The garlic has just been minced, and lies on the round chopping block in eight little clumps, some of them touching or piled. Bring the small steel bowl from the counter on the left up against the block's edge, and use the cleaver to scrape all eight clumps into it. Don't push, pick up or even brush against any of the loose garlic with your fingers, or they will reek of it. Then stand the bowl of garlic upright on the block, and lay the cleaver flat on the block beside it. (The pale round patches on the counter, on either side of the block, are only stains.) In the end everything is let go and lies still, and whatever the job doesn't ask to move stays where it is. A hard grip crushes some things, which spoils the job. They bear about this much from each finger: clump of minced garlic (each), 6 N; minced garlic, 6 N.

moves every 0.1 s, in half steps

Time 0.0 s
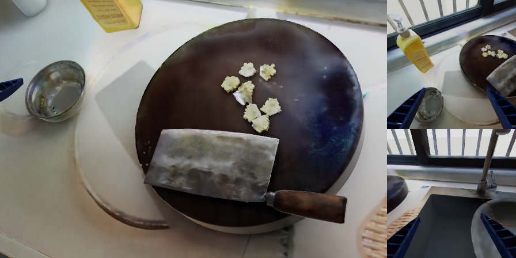C557 R557639261522527594597499478102e487624157 L396611349563558552563501422102e338606260

R483498511495490498460 L487518511494496502460
R467496519489482494460 L472534522488492502460
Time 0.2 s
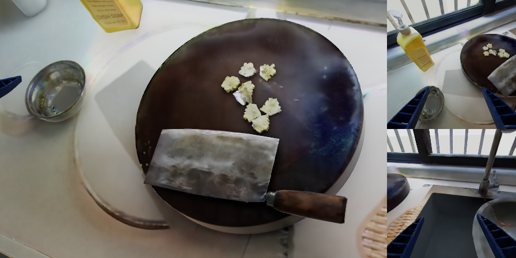C557 R555639262518529594598498481079e489623156 L394614350562559552564500423079e337605260

R446492533483472489460e565478469 L457554534481488505460e479458508
R434490540480464486476e584476472 L449564539477486507460e475446514
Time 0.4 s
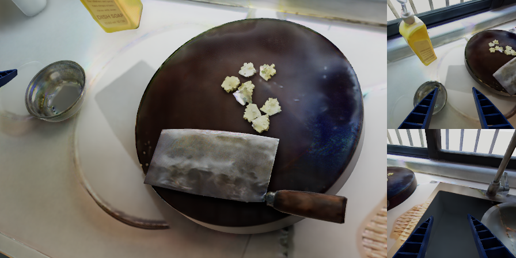C557 R549639266510535593599493492053e496622154 L389619354559564550567496426050e336601262

R417492547475456484489 L436582544471482509470
R413488553475452484500 L431588550469480508486
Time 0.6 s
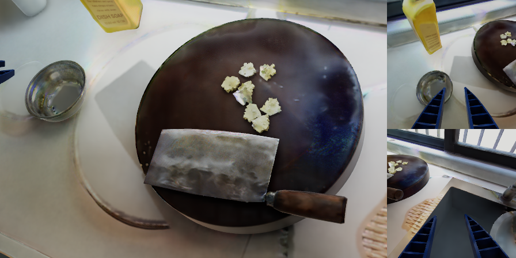C557 R541639270498544590599489508046e506620154 L383628359553571547572490432029e334597265

R410484556474450482500 L431588554469478508500
R412486555473452480500 L432586556471480507500e506458566
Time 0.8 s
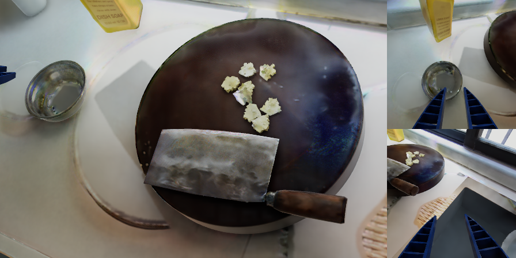C557 R532638275486554583595485526046e519619159 L376637364548577542578485439028e335594271

R408488557475450480500 L433584554471480507500e515458573
R410492556474450482500 L430584553471480509500
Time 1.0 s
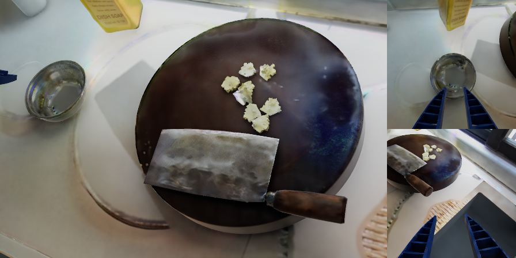C557 R522638280475563574588483544046e532617169 L368645370543582537582481446028e337590279

R414502555474450482500e627444631 L444568545475484507500
R415506556474450482500e607432645 L457554538479486506500
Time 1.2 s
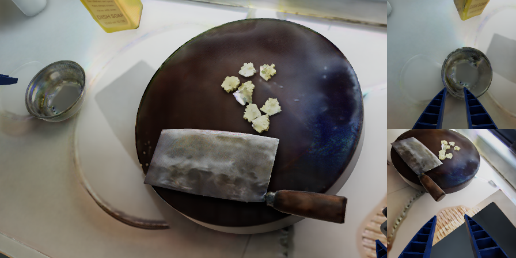C557 R516638284469569566581483556046e541613179 L364651373540586533585479451028e340589285

R415514552471450481500 L472534528486492503500
R416514554473452480500 L486522518492494501500
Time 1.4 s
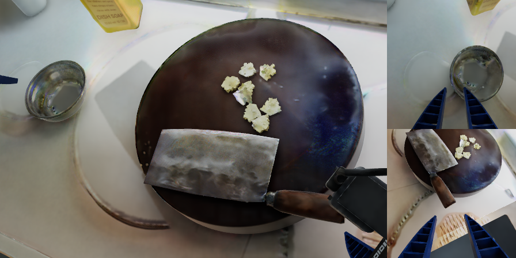C557 R507640289463577552569486571046e549608195 L360655376537588529587478455028e344589291

R414514555475452484500e508446671 L495510510e510490515
R415514552475454484500e488438663 L501506502e499488503
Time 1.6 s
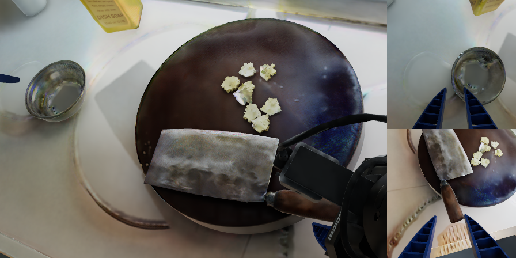C557 R496642295460585534552491585046e549602216 L360656377537588529587477457028e346588293

R436512544479462484500 L496500500
R443508535482468488500 L496500500
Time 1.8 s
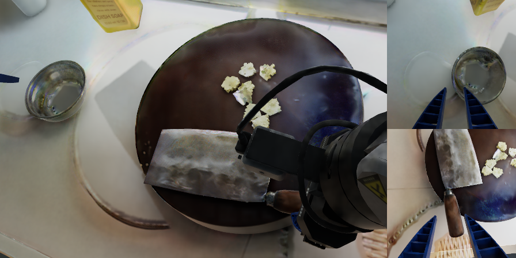C557 R490644299460589522540495591046e546597228 L360656377537588529587477457028e346587293

R463506525488480492500e479452573
R477504519493486494500
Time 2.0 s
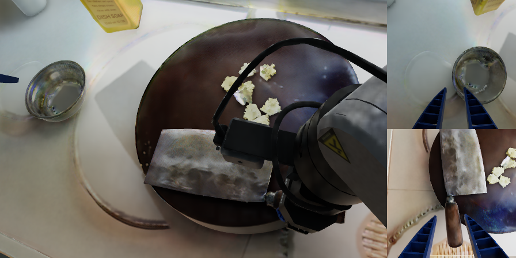C557 R486644301461591516534498594046e544594235 L359656377537588529587477457028e346587293

R493502509497494497500
R496500501e499488509
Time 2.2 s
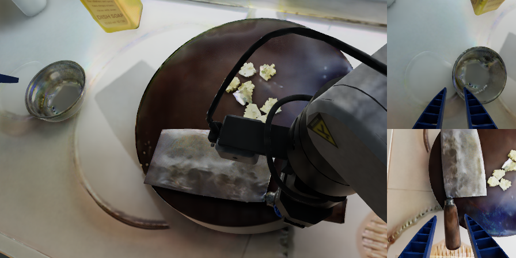C557 R485644301461591515532498595046e543592237 L359656377537588529587477457028e346587293

Re503490503
hold
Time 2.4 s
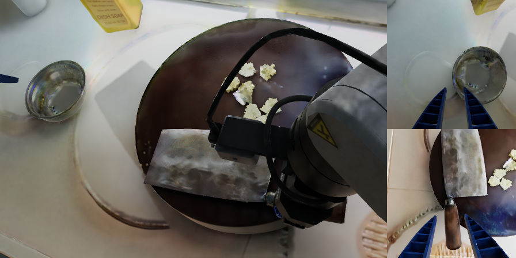C557 R485645301461591515532498595046e543591237 L359656377537588529587477457028e346587293

hold
hold
R491518505 L505512507
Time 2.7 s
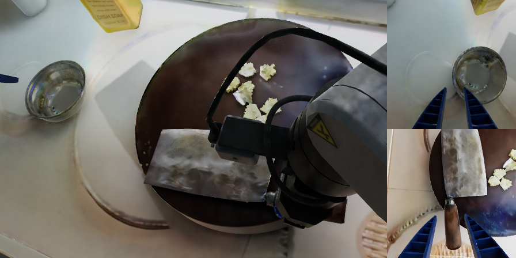C557 R485645302461591515533498595046e543592237 L359657377537588529588478457028e346588294

R484536508 L511526511
R476554505 L516538513
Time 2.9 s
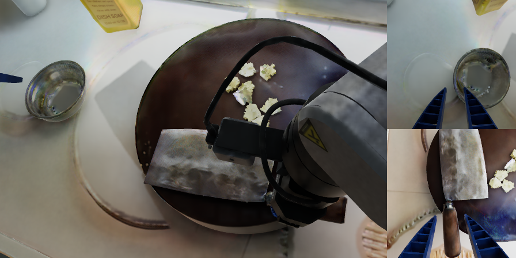C557 R484647303462591515533498594046e542593237 L360658378537588529588478457028e347588295

R474560506e493498509 L517540517
R475554503e496488512 L518534514
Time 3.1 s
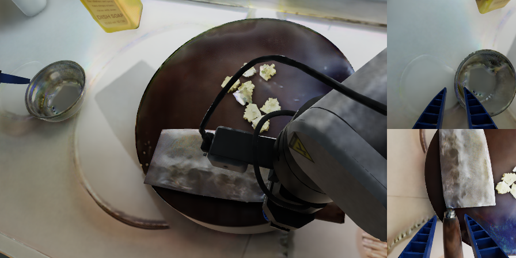C557 R480655304461591515533498595046e541594238 L361663380537588529588478457028e351591298

R489546504 L517528511
R489534504 L514526508
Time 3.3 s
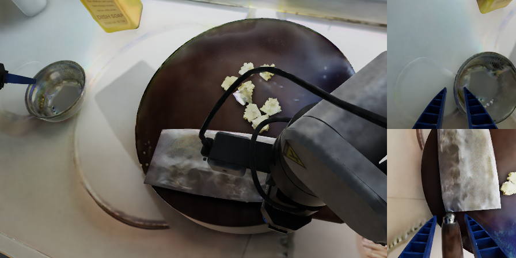C557 R480658304461591515533498594046e540593239 L362665381537588529588478457028e352592299

R486526503 L513526506
R490518502e497486510 L510520505
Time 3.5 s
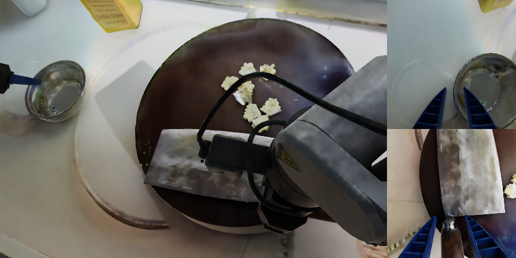C557 R478660305461591515533498594046e539594240 L364668382537588529588478457028e354593300

R492512501e502478510 L508514503
R503506501 L505508502
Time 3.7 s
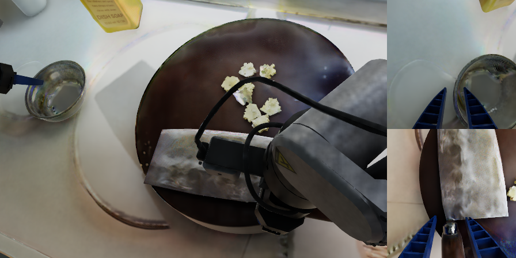C557 R477661305461591515532498595046e540592241 L364669382537588529588478457028e356593301

L504506499
L502504499
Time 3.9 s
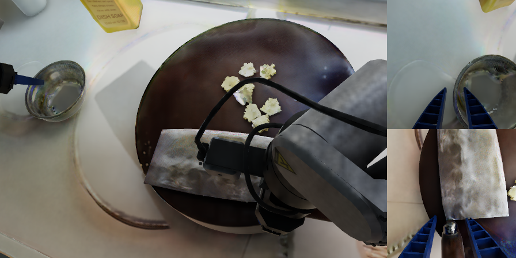C557 R477662305461591515532498595046e540592241 L364669383537588529588478457028e356593301

L501504497
hold
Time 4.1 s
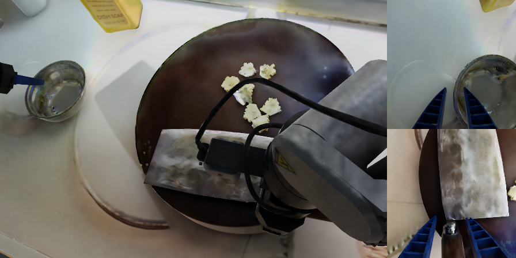C557 R477662305461591515532498595046e540592241 L364669383537588529588478457028e356593301

L503502497
L502500499
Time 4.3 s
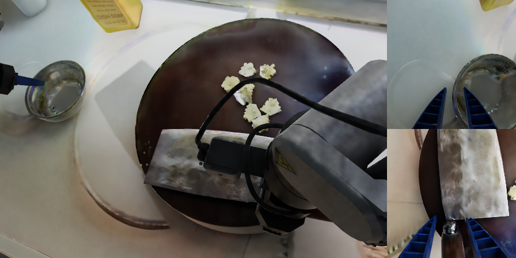C557 R477662305461591515532498595046e540592241 L364669382537588529588478457028e356593301

hold
hold
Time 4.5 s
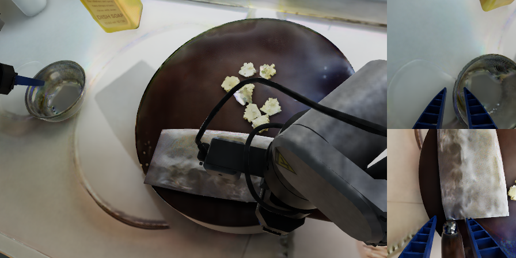C557 R477662305461591515532498595046e540592241 L364669382537588529588478457028e356593301

hold
hold
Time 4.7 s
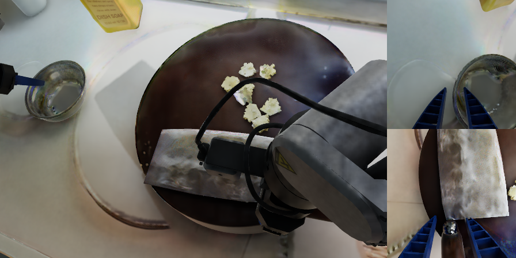C557 R477662305461591515532498595046e540592241 L364669382537588529588478457028e356593301

R500500500500498500460 L500500500500500500471
R500500500500498500460 L500500500500500500471
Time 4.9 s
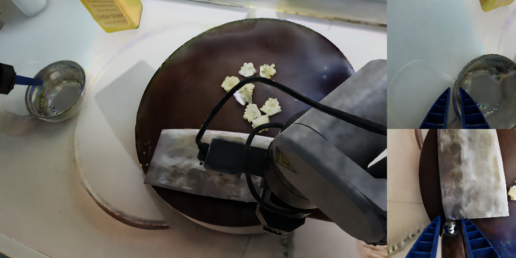C557 R477662305461591515532498595028e540592241 L364669382537588529588478457009e356593301

R500500500500500500467 L500500500500500500484
R498500501500500500477
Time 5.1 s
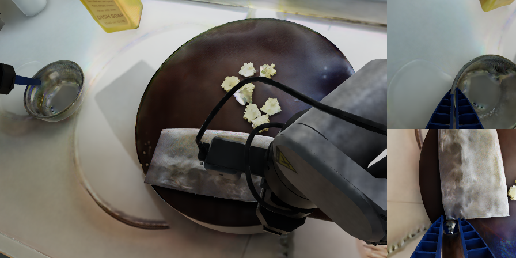C557 R477662305461591515532499595023e540592241 L364669382537588529588478457003e356593301

R498500501500500500477
R498500501500500500477
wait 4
R502488499 L503496497
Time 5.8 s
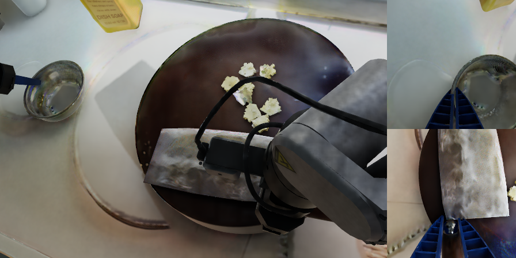C557 R477662305461591514532499595023e540591241 L365669382537588529588477457003e356593301

R501476497497502503490 L503490492
R504458499492508512490 L503486475
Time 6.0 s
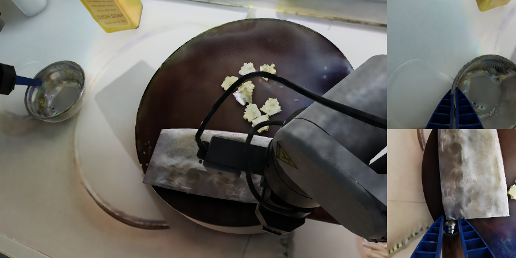C557 R477659304460591512533502594023e540591241 L366668381537588529587477457003e353593298

R504446500488514520490 L505486462
R513446501482522526490e522474490 L507494441501504502498
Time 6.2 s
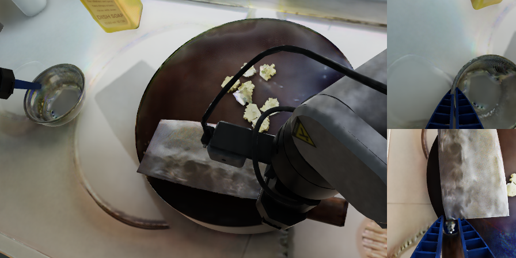C557 R477654303453588509538511592023e542589240 L367667376538588529587477457003e347593292

R514448497476528533490e522478485 L511498434
R522454500477530535490 L516500430
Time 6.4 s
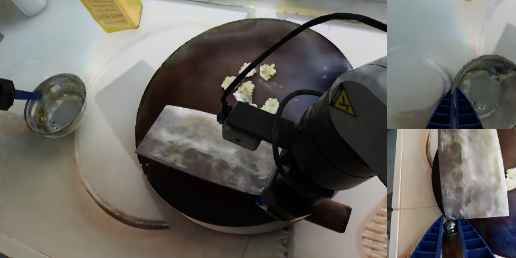C557 R478649302443582507545524586023e544587239 L369667370538588529587477456003e342592286

R516456498476530537490 L518500431499502503498
R517462494474530538490 L524500433
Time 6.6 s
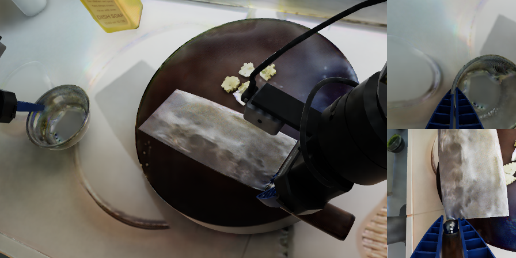C557 R480645301433574506549538578023e545588236 L372667363538588528587477456003e338591280

R517462494471530537490 L524500435501504502498
R517464494471530537490e517500476 L529500437
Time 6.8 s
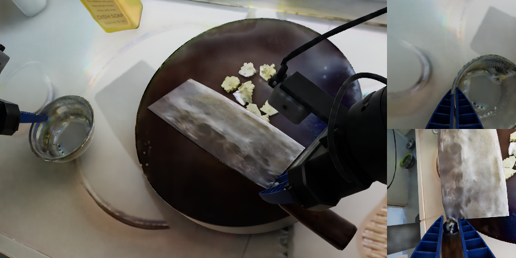C557 R481641300425565506551553568023e546590234 L375666357538588528586478455003e335589275

R515466494474532538490e519500471 L532502438
R519474495473532536490 L539502440500504500498
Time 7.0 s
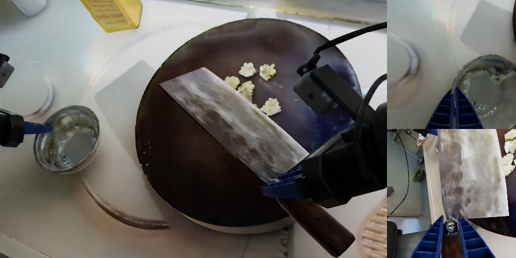C557 R482637300417555509550565557023e548590231 L379666350538588528586478455003e333588271

R518474491471530537490 L542500443
R517472494472530539490 L544500447
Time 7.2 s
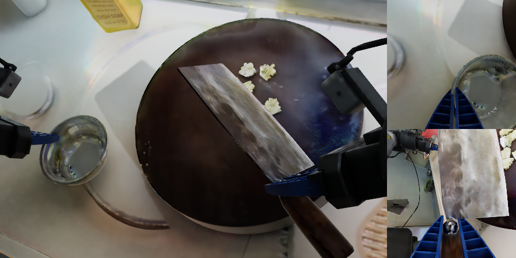C557 R483635299412545512546577544023e549592228 L383666345538588528586478454003e332587268

R517474494474530538490 L546500448
R518480491474530538490 L546502457500504500498
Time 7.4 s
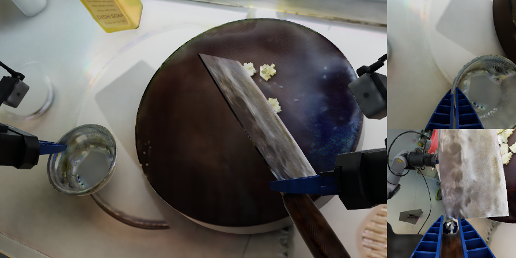C557 R485632298408535518539587532023e550595224 L388666340538588527586478454003e331587266

R516482492472530539490 L543504466
R516488492472530539490e508522450 L533508481
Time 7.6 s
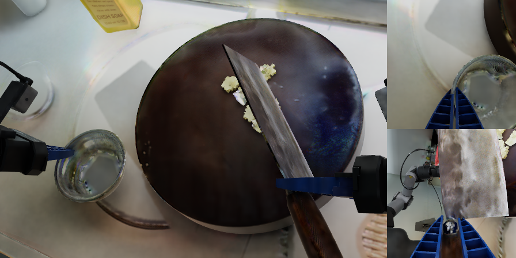C557 R487631298406524525529594519023e550598219 L392667337538588527585478453003e331587265

R514490492474530538490e508520448 L524512491
R513504489475524531490 L517508500
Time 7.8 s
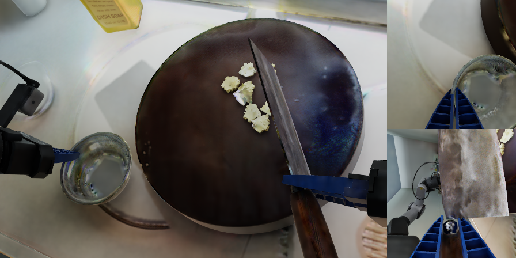C557 R488630297407515533518598507023e551600214 L393668337538588527585478453003e331588266

R510510488479520529490 L511506502
R509512495486516520490 L507502502
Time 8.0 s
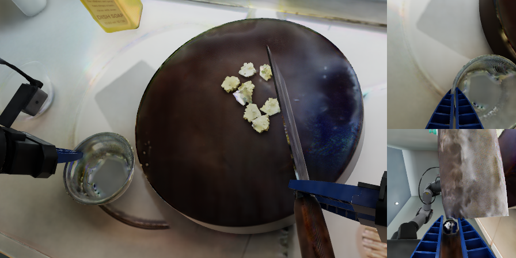C557 R489632296408509538510600499023e550603210 L394668337538588527585478452003e332588266

R503518497492510512490
R500512500497504508490
